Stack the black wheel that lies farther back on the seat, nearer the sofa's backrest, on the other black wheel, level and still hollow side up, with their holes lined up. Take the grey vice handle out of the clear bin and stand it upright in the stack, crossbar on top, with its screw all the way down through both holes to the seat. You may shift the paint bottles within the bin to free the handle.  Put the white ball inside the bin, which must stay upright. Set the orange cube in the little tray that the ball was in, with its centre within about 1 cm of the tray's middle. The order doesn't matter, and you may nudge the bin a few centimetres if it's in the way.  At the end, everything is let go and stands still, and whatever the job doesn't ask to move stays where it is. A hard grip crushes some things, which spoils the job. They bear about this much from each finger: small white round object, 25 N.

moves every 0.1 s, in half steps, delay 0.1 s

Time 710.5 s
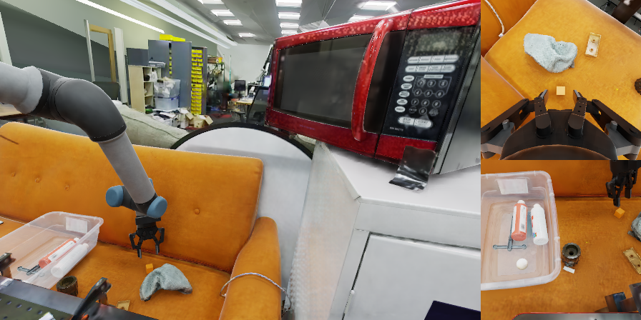C521 R422684444517591461412496452054

R499504496
hold
hold
hold
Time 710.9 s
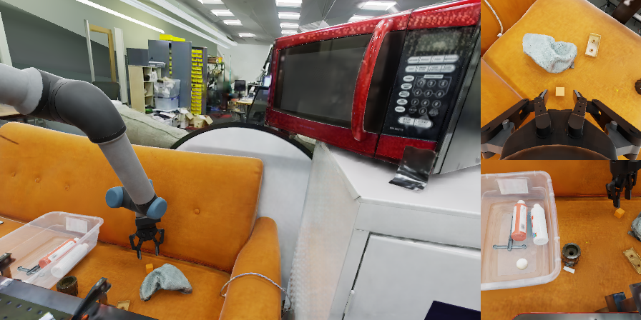C521 R422685443517590461413495452054

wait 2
R500510498
R503522497
R504534493
R506542491
R507546489500502500500
R506538491
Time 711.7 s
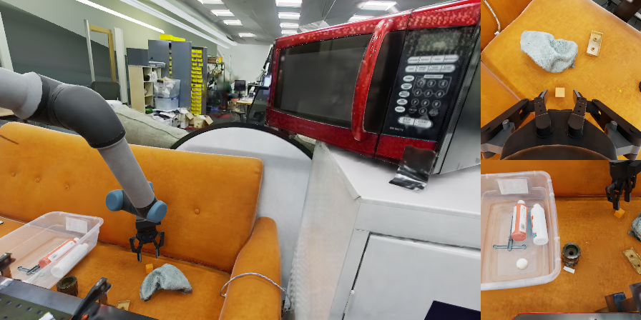C521 R422689442517590461412495452054

R504538491
R504538491
R504532493
R503526495
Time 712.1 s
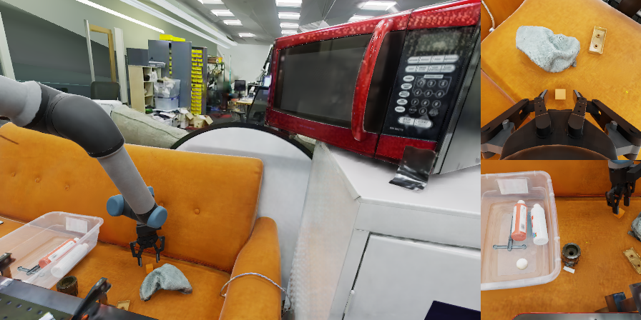C521 R423694441517590461412495452054

R501518496
R500512498
R500506498
R500504498
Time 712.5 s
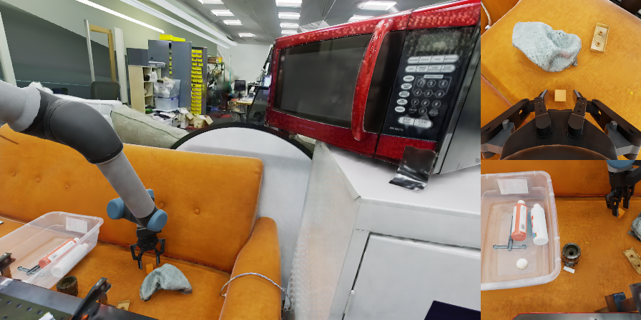C521 R423696441517590461412495453054

R500502500500500500460
R500502500500500500460
R500502500500500500460
hold
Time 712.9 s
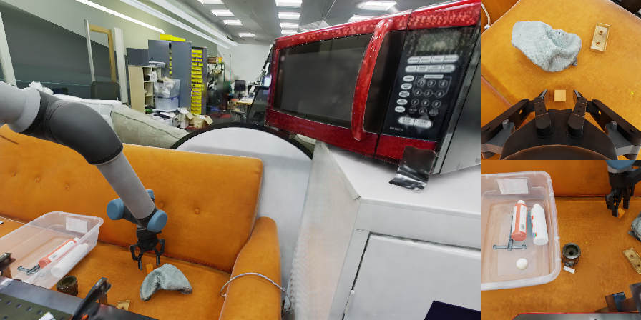C521 R423696441517590461412495453045

R500500500500500500460
R500500500500500500469
R500500500500500500476
R500500500500500500476
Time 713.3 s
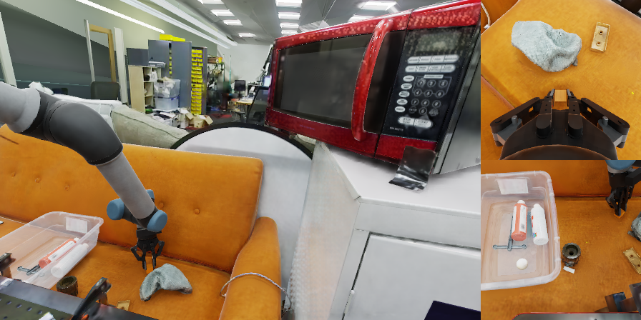C521 R423696441517590461412495453023

R500488502500500500476
R499476504
R494452492500502498490
R492432482502506499490
R488422456502510499490
